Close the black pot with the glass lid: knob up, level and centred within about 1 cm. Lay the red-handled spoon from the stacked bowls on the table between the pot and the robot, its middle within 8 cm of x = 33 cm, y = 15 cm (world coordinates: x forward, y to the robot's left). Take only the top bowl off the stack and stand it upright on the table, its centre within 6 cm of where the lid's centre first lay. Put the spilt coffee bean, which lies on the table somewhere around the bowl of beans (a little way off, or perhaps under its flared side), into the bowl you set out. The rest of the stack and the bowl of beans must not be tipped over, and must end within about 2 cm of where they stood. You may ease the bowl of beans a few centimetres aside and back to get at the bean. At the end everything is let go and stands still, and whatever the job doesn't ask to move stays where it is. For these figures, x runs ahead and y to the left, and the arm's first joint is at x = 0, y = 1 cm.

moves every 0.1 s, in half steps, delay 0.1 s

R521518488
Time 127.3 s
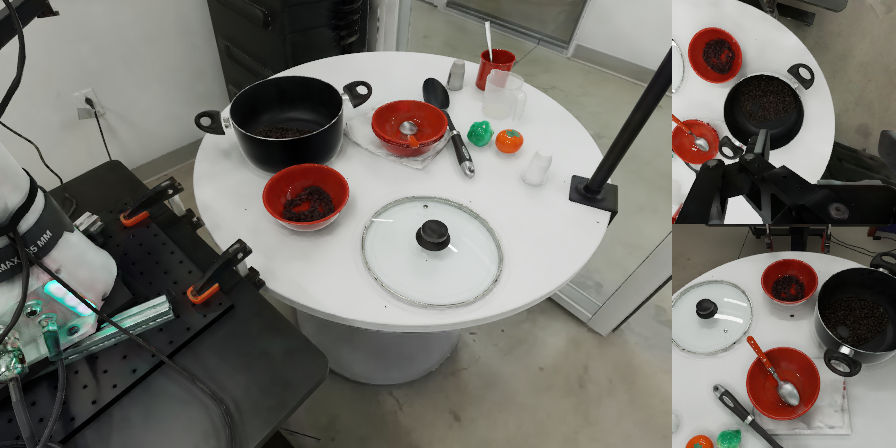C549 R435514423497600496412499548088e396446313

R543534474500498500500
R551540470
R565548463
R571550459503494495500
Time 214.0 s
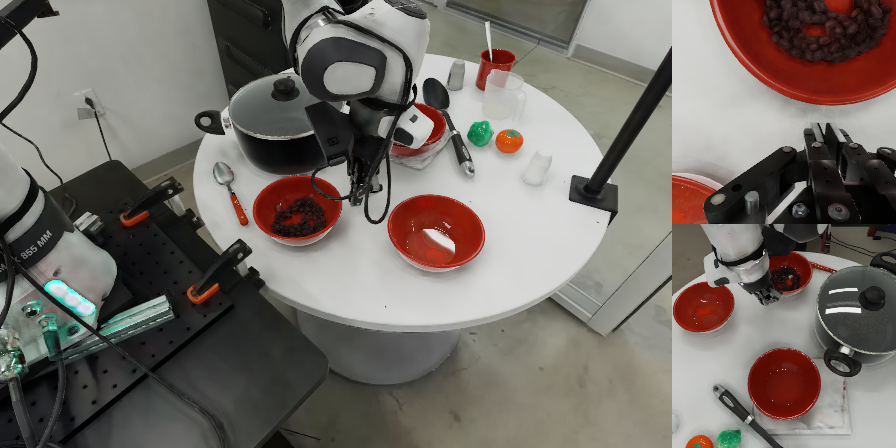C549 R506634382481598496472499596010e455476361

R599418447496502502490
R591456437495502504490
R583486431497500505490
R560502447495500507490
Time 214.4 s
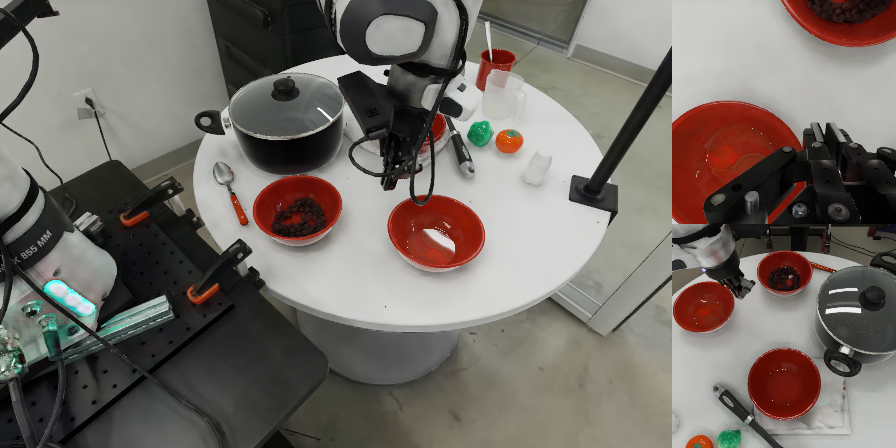C549 R520620375482598496473498596010e454471354

R561516448495498507490
R566528449494498505490
R575534443495496504490
R562532454495498504490
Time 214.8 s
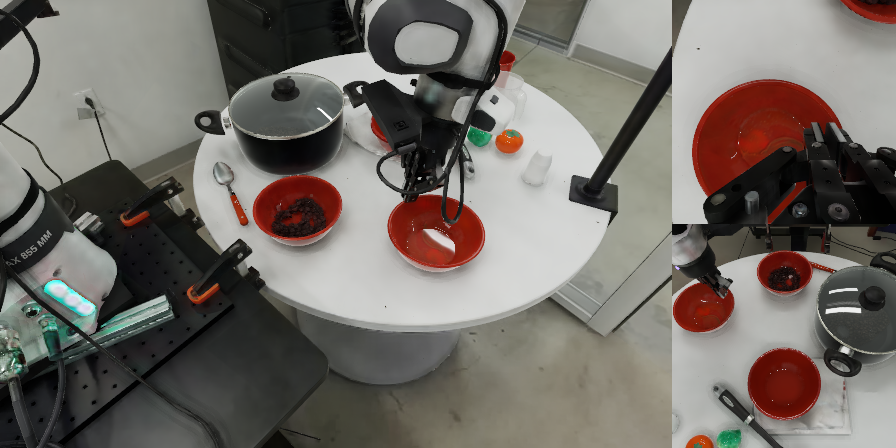C549 R528620367481598497474498597010e458473352

R554550462495498504490
R541562473494498505490
R536568481495496507490
R531568488497498505490
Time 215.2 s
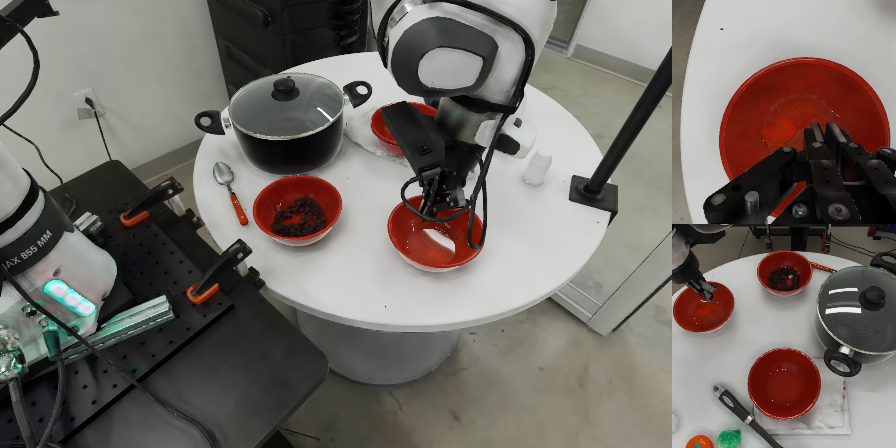C549 R534625360481598496474499597010e463477351

R530562492
R527546497
R525540503
R521534508
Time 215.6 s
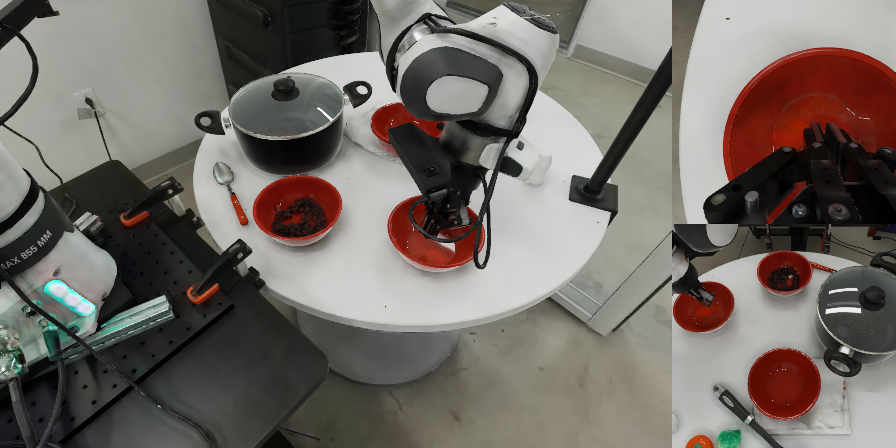C549 R536632358479598494473500596010e467483352

R519534508
R517534510
R517536507
R517536507
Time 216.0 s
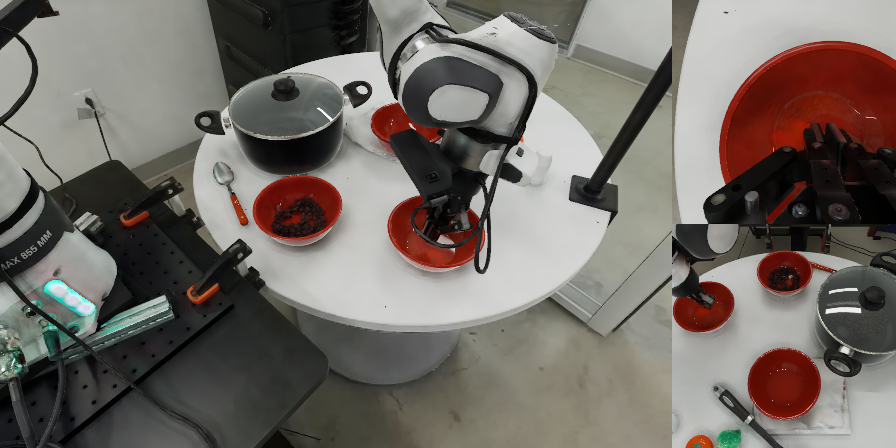C549 R536635358479598494473501596010e469485352

R517534507
R517528507
R517522507
R516518509
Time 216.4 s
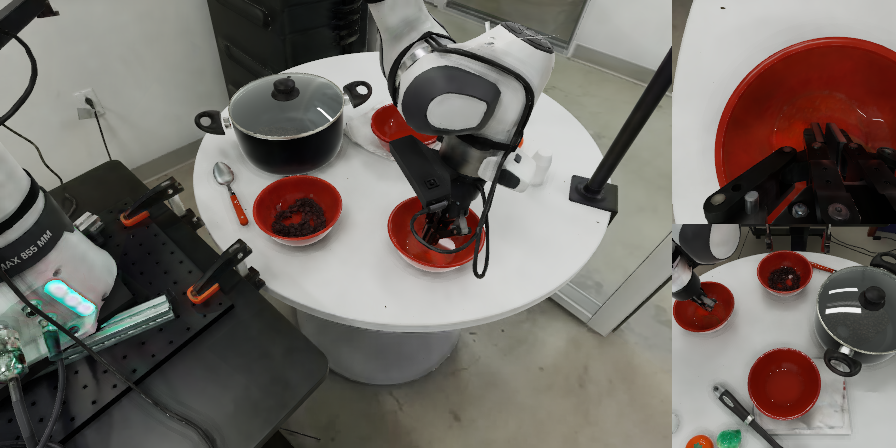C549 R536637358479598493473501596010e470487353

R516516509
R513514506
R508512503
R503508502
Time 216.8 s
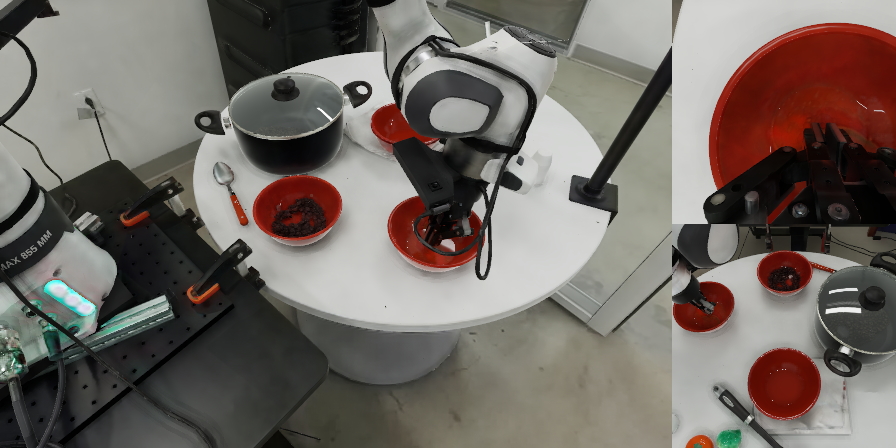C549 R538639359480598494473500596010e470489353

hold
hold
R497494500
R496494499
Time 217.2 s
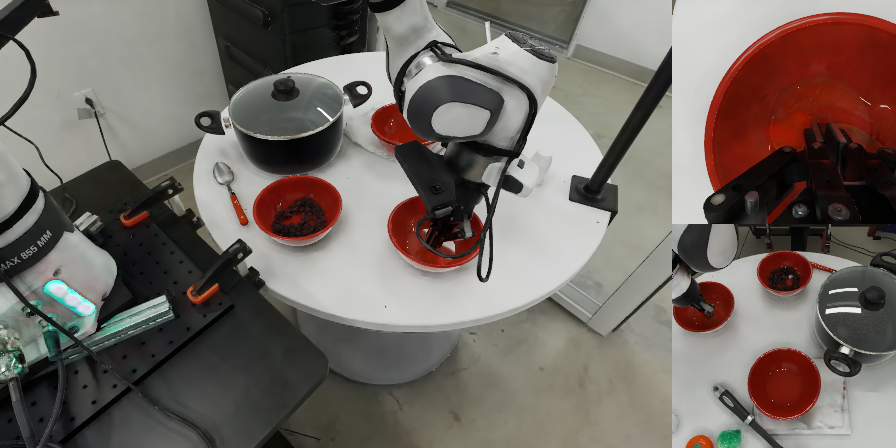C549 R539640359480598494473500596010e471490353

R496494499
R494494498
R494494498
R496494499
R496494499
R497494498
R498494499
R498496499
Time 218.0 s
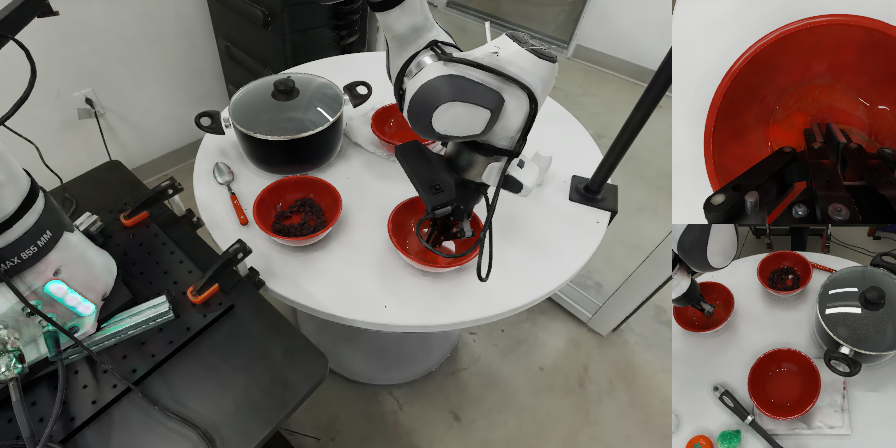C549 R539640359479598495473500596010e471490353

R497496498
R497498498
R497500498
R497500498
R497500498
R497500498
hold
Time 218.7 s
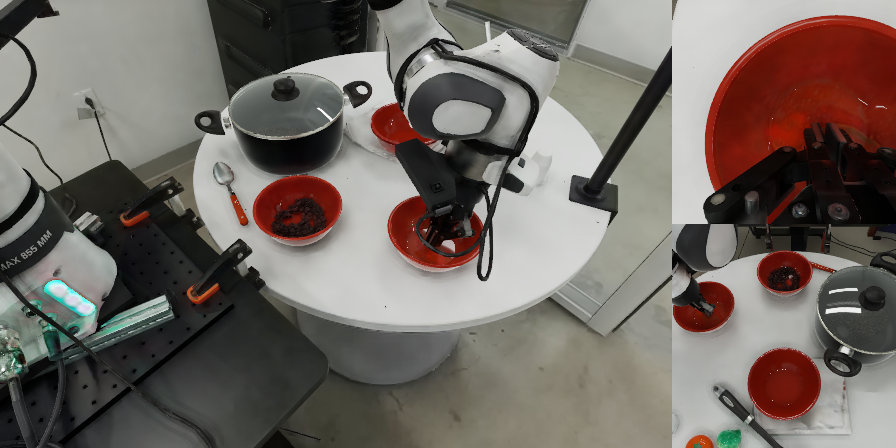C549 R538640359479598495473500596010e471490353

hold
hold
hold
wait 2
R501502498498498499522
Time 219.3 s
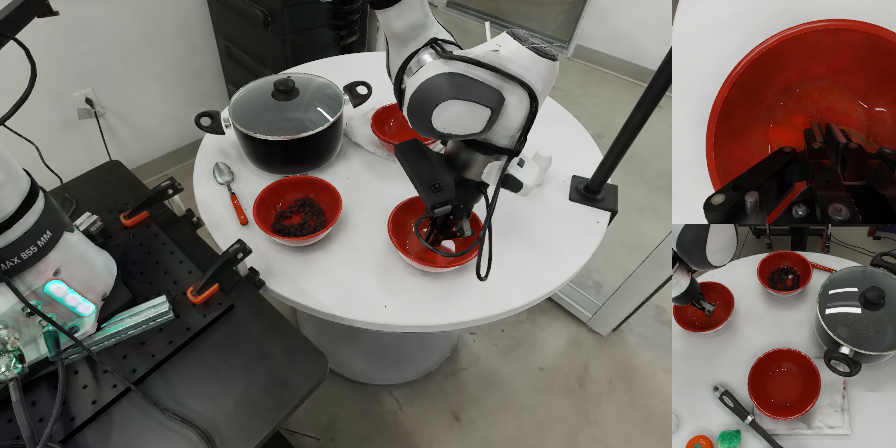C549 R538639359479598495473499596010e471490353

R501502498498498499522
R501502498498498499522
R503502500498498499513
R503502500498498499505
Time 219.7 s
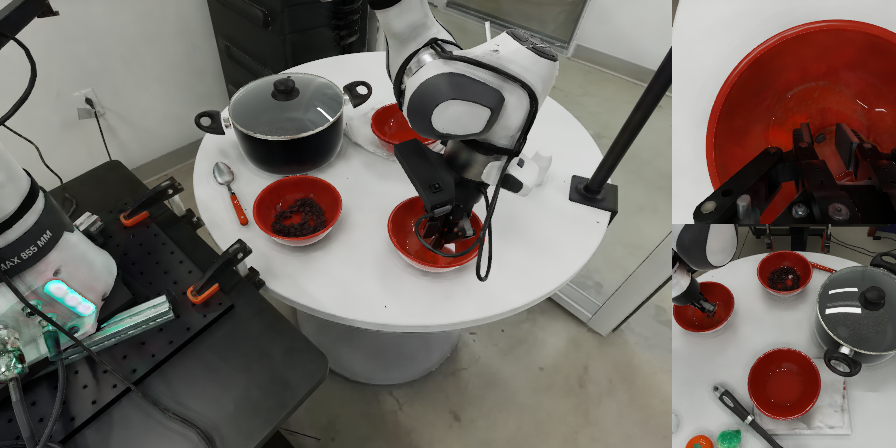C549 R538639359479598495473499596029e471490353

hold
hold
hold
hold
hold
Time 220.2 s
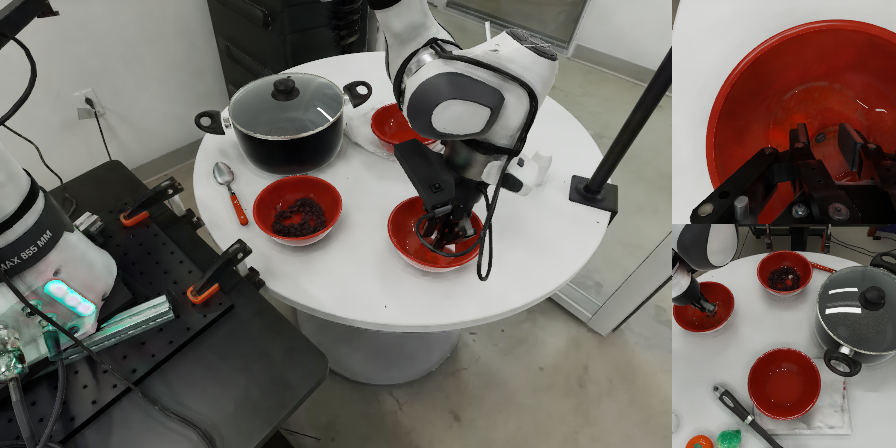C549 R538639359479598494472500596031e471489353

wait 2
R497468498
R491436499
R461414499508496499493
R430400502516490499493
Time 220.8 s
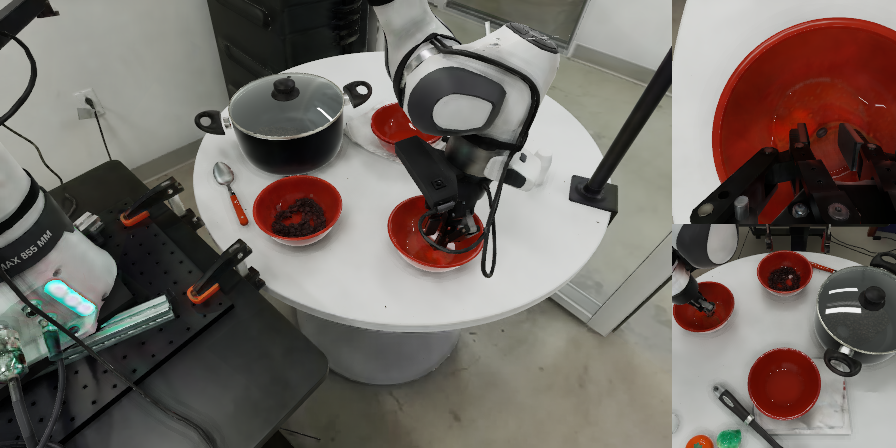C549 R539637359480598494471501596031e469487353

R401414501520484499494
R387432500524482497500
R382450504526482499500
R383460503528482498500
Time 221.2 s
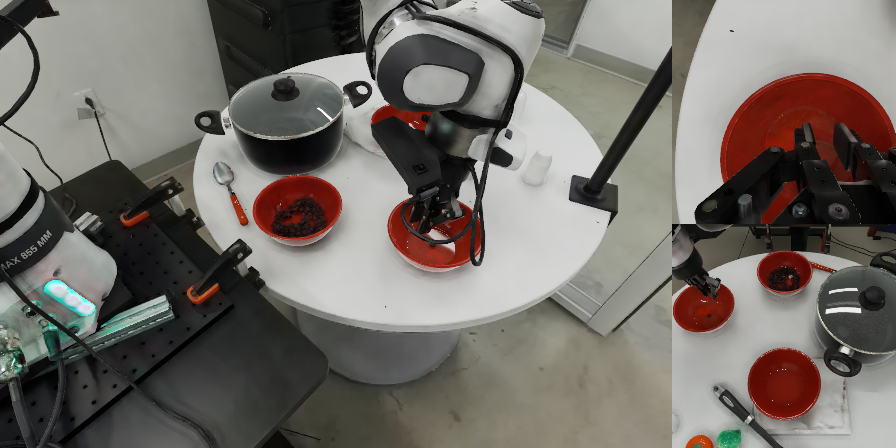C549 R529626358482598498464495593024e462475348

R388462499528482498500
R397460496527482497500
R400458493528482495500
R401456491528482495500
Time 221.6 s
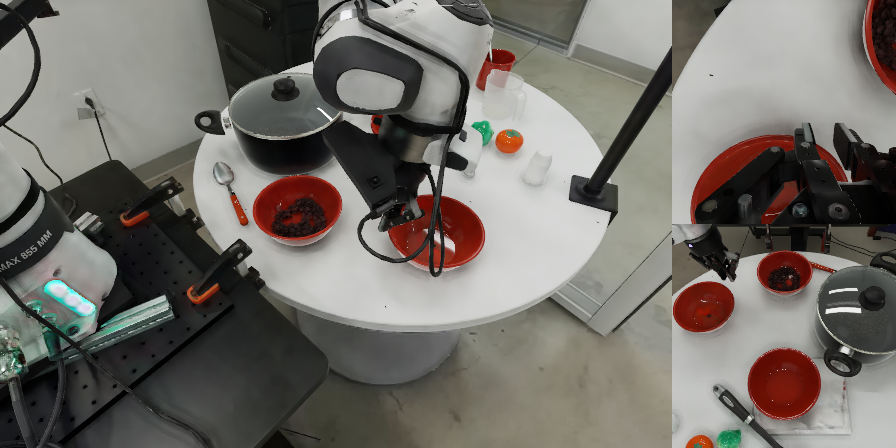C549 R513623358482598507454485588024e456466342

R405458492526482494500
R433464494519488494500
R447480499516492494500
R457496506513494495500
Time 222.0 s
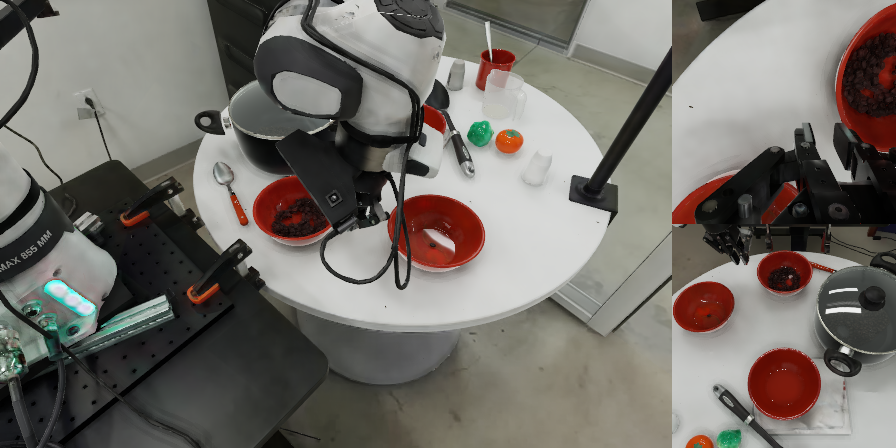C549 R500620356482597516447477581024e450460336

R460506508512494496500
R465510507511494498500
R477508505510496497500
R490510507508498499500
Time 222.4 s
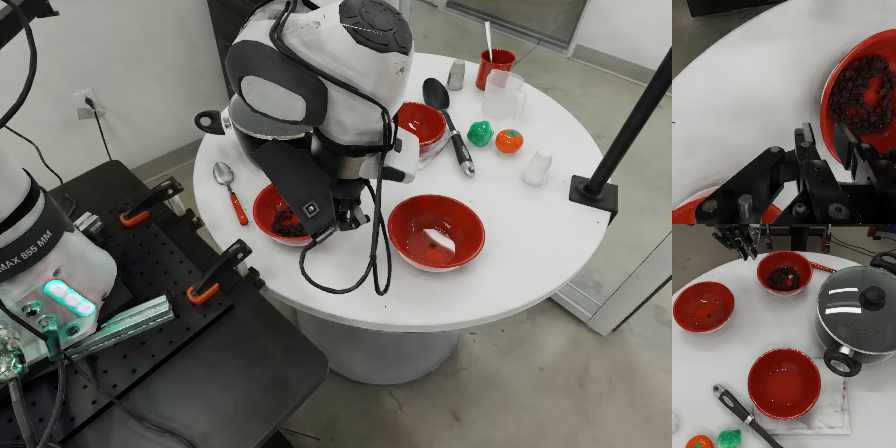C549 R493621356482597519443474578024e449459334

R497512508507500497500
R502516511506502499500
R504520512
R504524512
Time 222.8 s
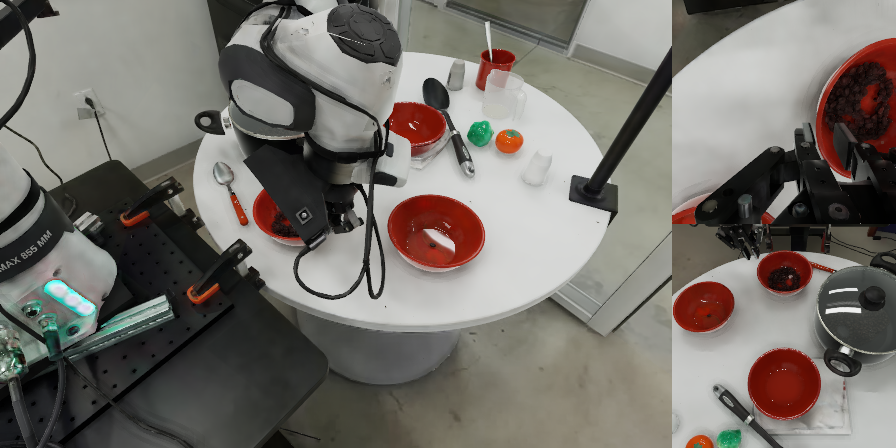C549 R491622356482596520442473577024e450459334

R505524513
R508518513
R511512513
R514508512504504498500
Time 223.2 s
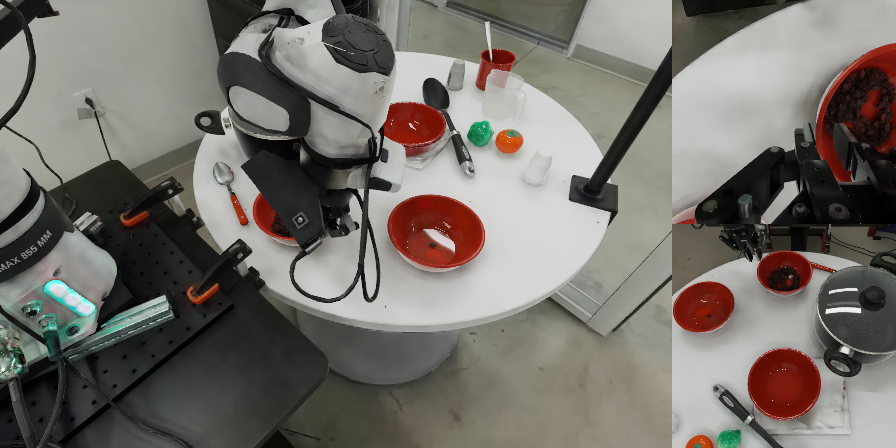C549 R490625356482596520442473577024e452460334

R516506512504504498500
R516504512506504499500
R513504509
R510504507
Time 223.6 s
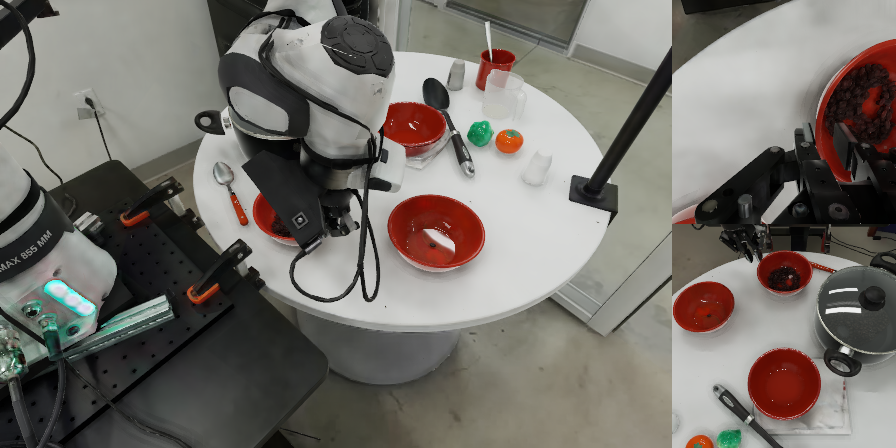C549 R491625357483596521443473577024e452461334

R507504505
R502502504
hold
R496498502
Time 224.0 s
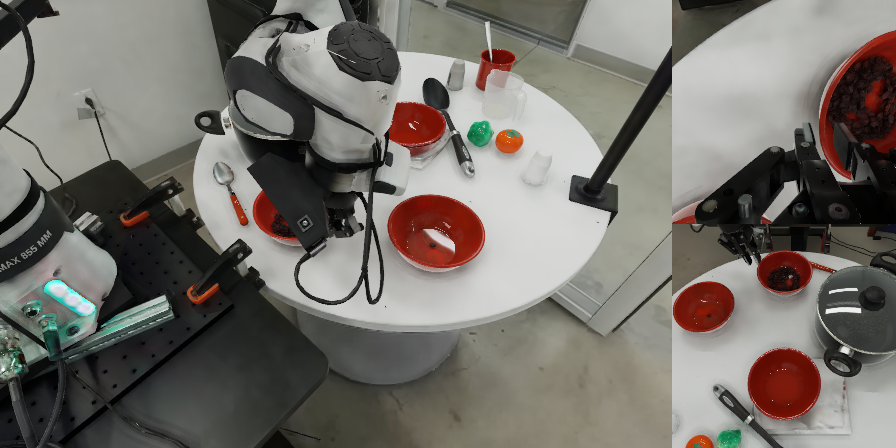C549 R492626357483596522443472577024e454462333

R497498500
R497498500
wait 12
R497508500
R495516504
R494524505
R494528505
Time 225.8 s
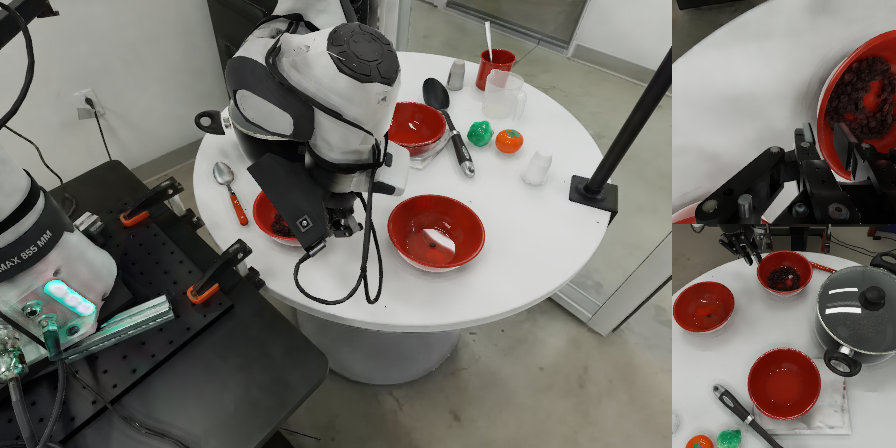C549 R491626358483596523443471577024e454462334

R497530505
R502532504
R508532503
R509534504
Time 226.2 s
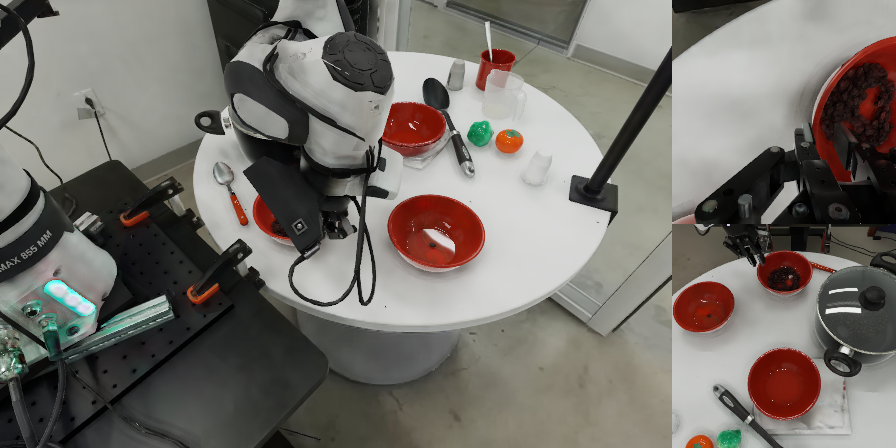C549 R489628359481596523443470577024e455463334

R512528501
R513524499
R513518499
R514514500
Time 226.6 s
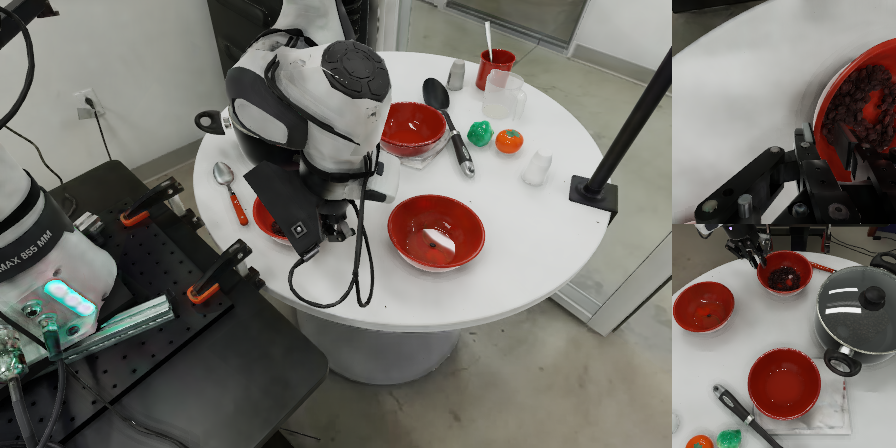C549 R489630359481596523443471577024e457465335

R513514499
R513512499499500494476
R511512498498500496476
R506510499500500497478
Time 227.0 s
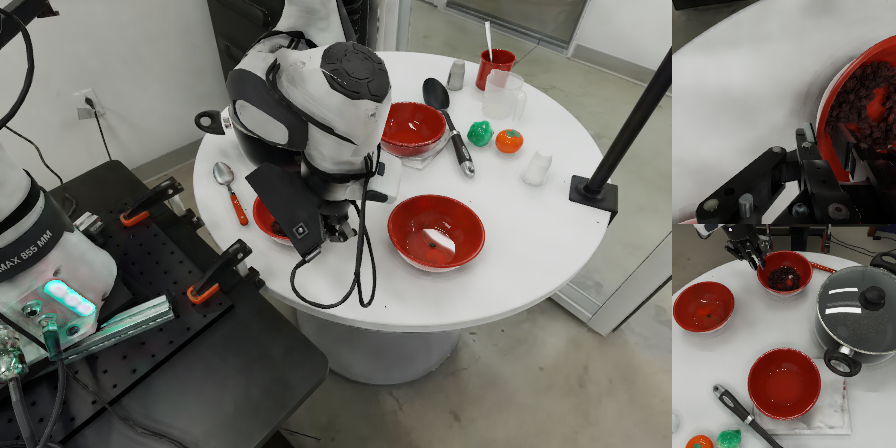C549 R490631359483596522443472577017e458465335

R503506500500500500488
hold
hold
hold
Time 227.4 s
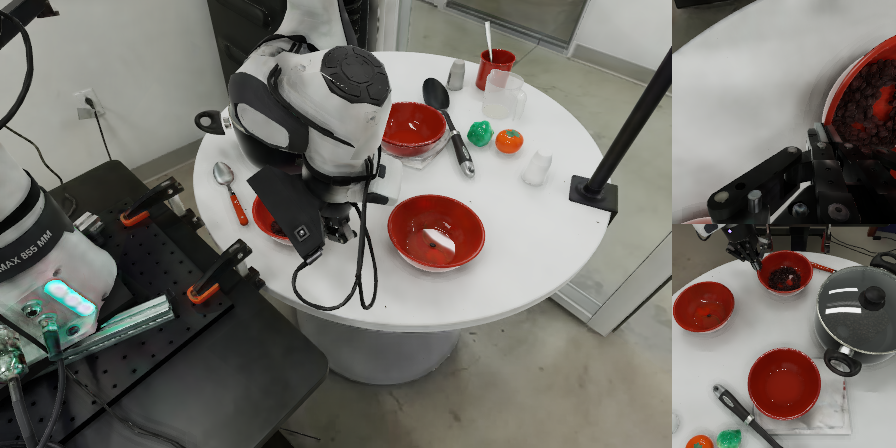C549 R490632359483596522443472577004e459466334

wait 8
R500492500
R502482501
R505478511
R507474522
R508476530
R507478535
R504480532
R500482524
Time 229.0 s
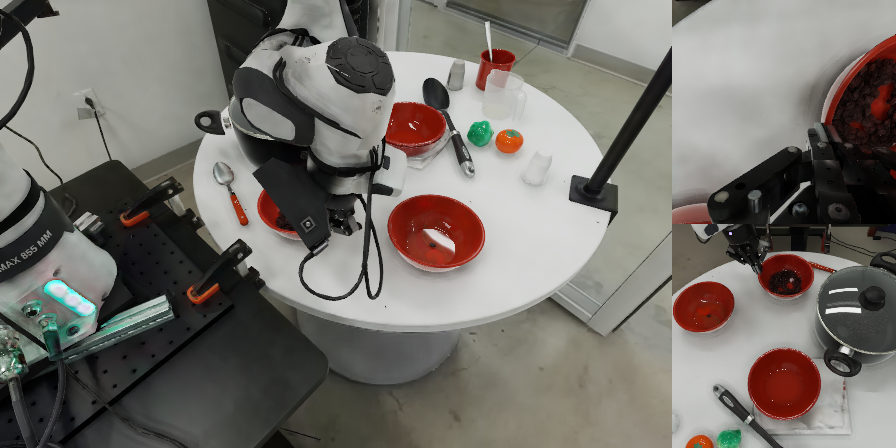C549 R493631363484596523442472577003e459466335

R499486519
R498488516
R498488516
R500490517
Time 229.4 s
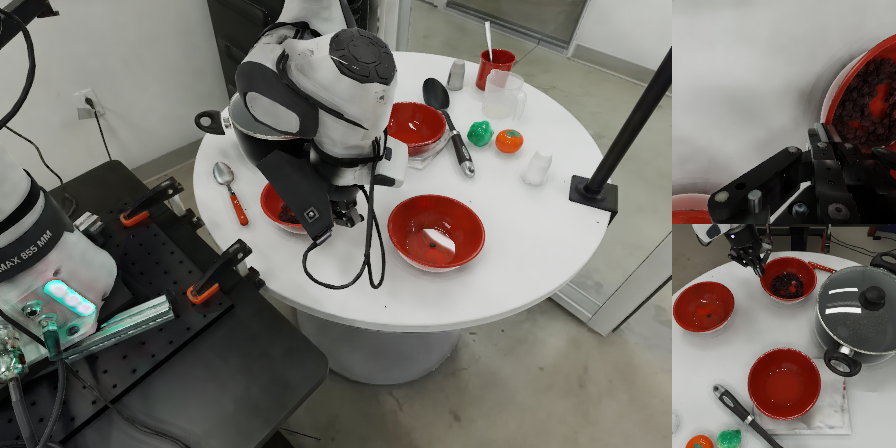C549 R493630366485596523442472577003e458466337

R498490513
R497492508
R495492504
R493492500
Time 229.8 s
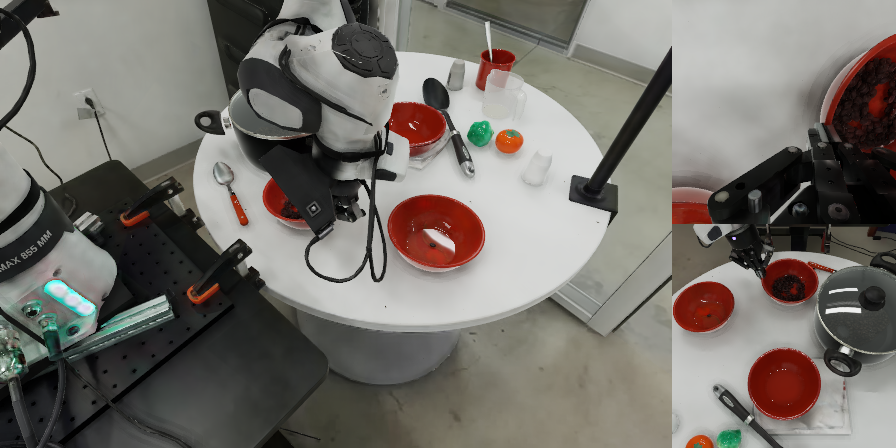C549 R494630368485596523442472577003e458466338

R494492498
R494492498
R494492498
R494492498
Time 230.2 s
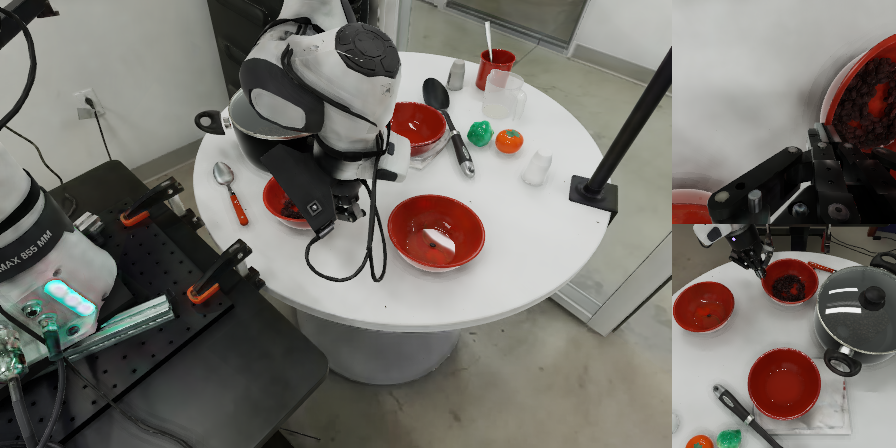C549 R494630368484596523443472577003e458466338

R494492498
R494492498
R496492499
R496494499
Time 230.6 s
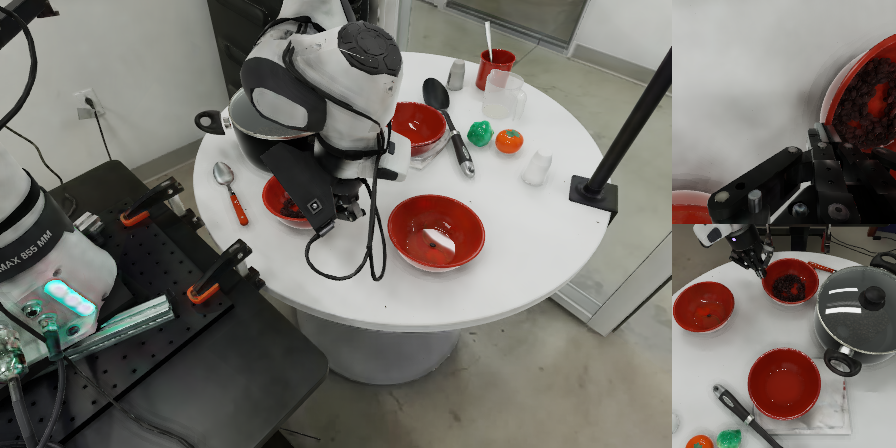C549 R494630368483596522443472577003e458466339

R497494498
R497494498
R497496498
hold
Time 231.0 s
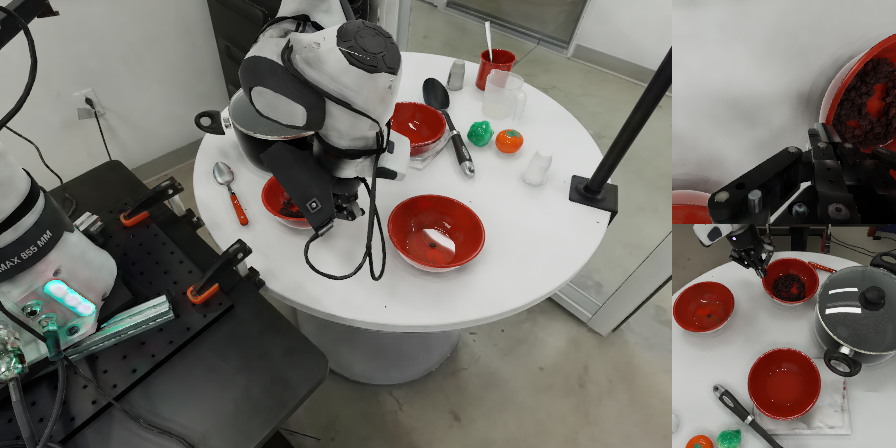C549 R493629368483596522443472577003e457466339

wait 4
R502506501
R502510501
R502514501
R502518501
R502516501500500500522
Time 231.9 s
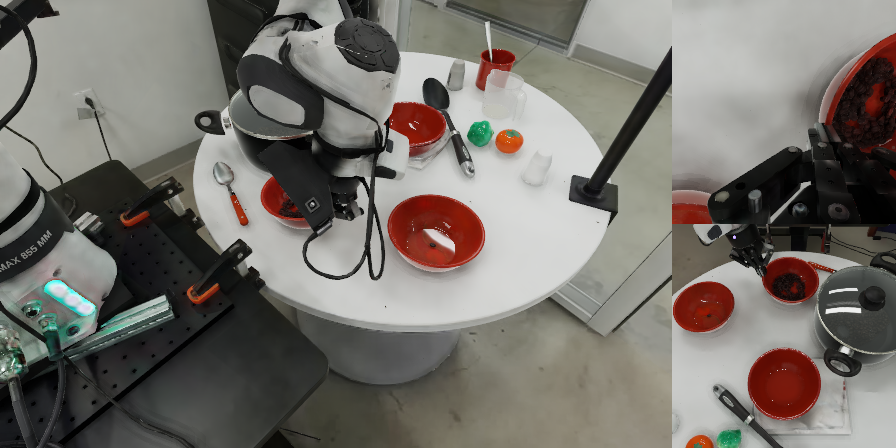C549 R493629368483596522443472577003e457465338

R502516501500500500522
R502516501500500500520
R502516501500500500511
R502516501
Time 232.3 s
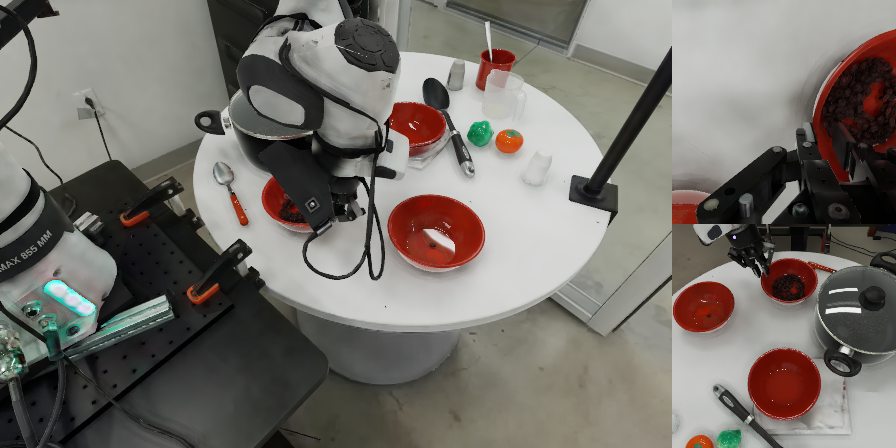C549 R493629368483596522443472577023e457465338

R503516502
R506512502
R509508504
R512504504
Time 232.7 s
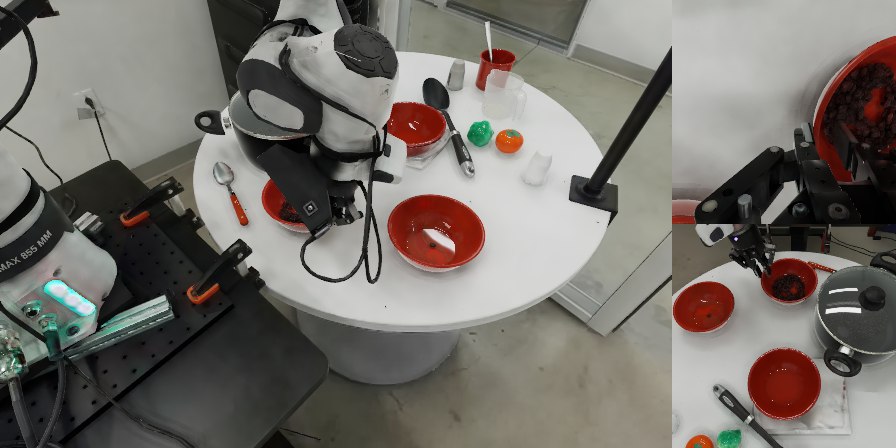C549 R492631368482596522443472577024e458466339

R509502501
R504500501
hold
R503470495
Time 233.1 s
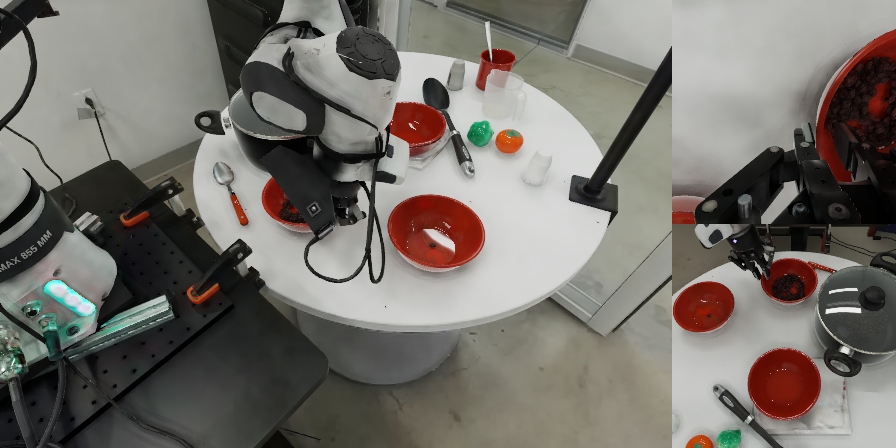C549 R493631368483596522443472577024e459467338

R508440489
R506404487500500500540
R502374487499500502540
R488376489499500502540
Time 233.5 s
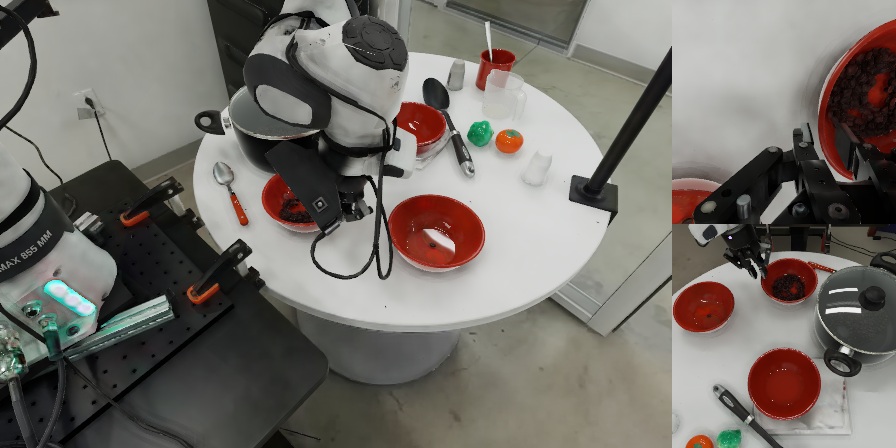C549 R497627368484596523442472577031e456464337

R476390493498500503540
R466424493498500503540
R464454489497500505535
R465476487495500507526
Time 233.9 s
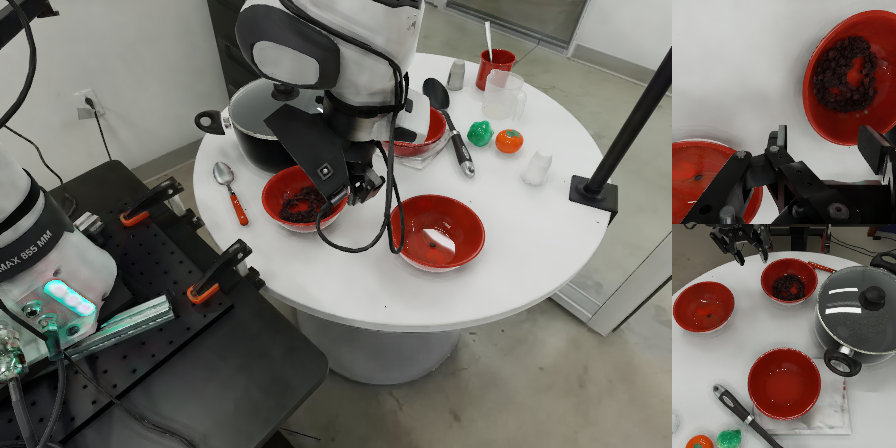C549 R499613368486596524442472576066e445457334

R469488488495502507517
R473490490494502505509
R476488493494502505500
R479488495
